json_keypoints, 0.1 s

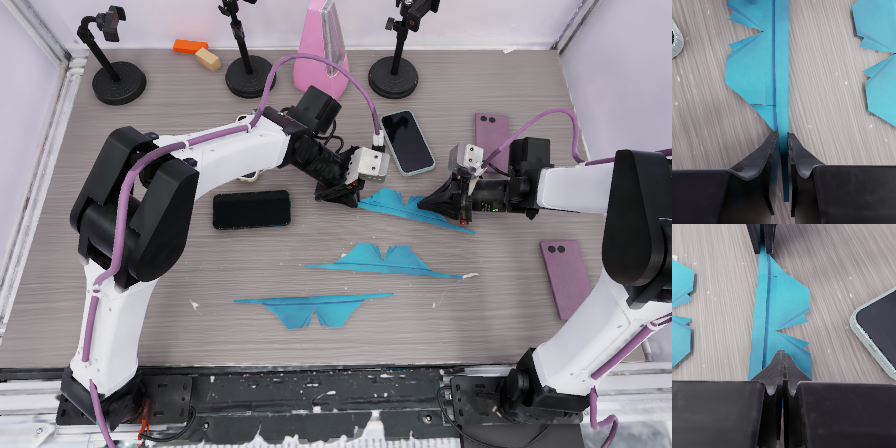R 343 -192 22, 19 92 -34, 98 -22 -3, 0. L 350 -58 23, -19 -73 -65, -98 22 3, 8. Camera 15 -13 709, 38 -1 -92, 0 -100 1
{"right": {"points": [319.6, -302.4, 62.4, 333.1, -189.7, 22.5, 352.7, -194.0, 21.8]}, "left": {"points": [372.3, 29.7, 100.9, 336.2, -55.3, 22.9, 363.8, -61.5, 22.1]}}

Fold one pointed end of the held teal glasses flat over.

{"right": {"points": [318.1, -302.4, 61.7, 332.2, -190.7, 18.8, 351.6, -195.3, 18.0]}, "left": {"points": [362.5, 7.8, 135.1, 341.4, -58.9, 37.1, 362.7, -63.2, 37.8]}}
